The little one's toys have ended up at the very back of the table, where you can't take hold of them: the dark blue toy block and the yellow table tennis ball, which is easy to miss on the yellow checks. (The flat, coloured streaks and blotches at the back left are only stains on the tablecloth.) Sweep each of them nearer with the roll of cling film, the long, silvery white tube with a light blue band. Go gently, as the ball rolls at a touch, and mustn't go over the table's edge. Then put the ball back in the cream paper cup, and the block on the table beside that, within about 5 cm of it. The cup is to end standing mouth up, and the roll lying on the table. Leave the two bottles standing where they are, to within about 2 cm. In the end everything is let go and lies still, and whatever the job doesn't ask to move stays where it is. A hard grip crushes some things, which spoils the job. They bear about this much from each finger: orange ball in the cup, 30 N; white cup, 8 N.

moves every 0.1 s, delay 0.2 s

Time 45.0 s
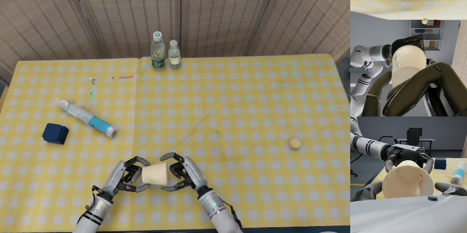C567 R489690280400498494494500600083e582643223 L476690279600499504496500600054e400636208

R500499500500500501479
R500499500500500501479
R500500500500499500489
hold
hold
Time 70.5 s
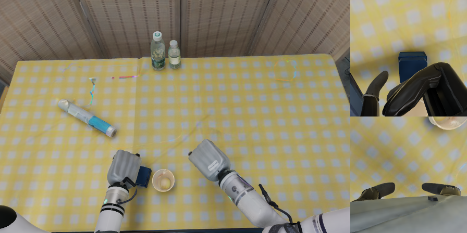C567 R522682286500600500426500568043e587593249 L460692282500600500525500597065e412622242

L491496499
L493497499
L493497500
L493497500
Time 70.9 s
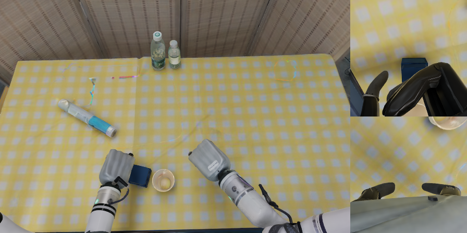C567 R522682286500600500426500568043e587593249 L455690282500600500525500597065e408619241

L493497499
L495498499
L497499500
L499500500
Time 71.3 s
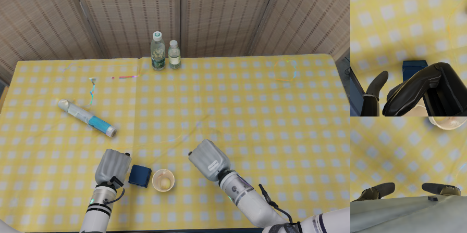C567 R522682286500600500426500568043e587593249 L453689282500600500525500597065e406617240

hold
hold
hold
hold
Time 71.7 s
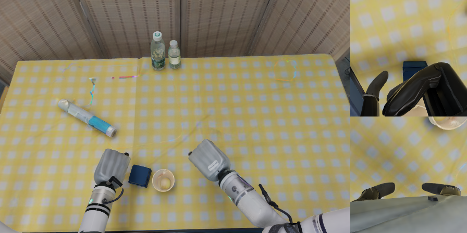C567 R522682286500600500426500568043e587593249 L453689282500600500525500597065e405617240

hold
hold
hold
hold
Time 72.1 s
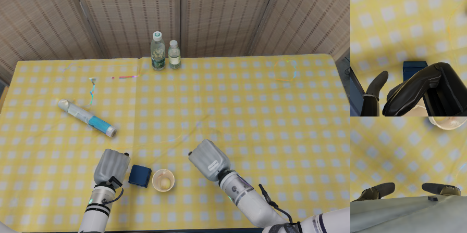C567 R522682286500600500426500568043e587593249 L453689282500600500525500597065e405617240

hold
hold
hold
hold
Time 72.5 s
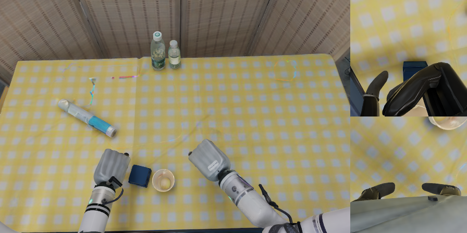C567 R522682286500600500426500568043e587593249 L453689282500600500525500597065e405617240

done
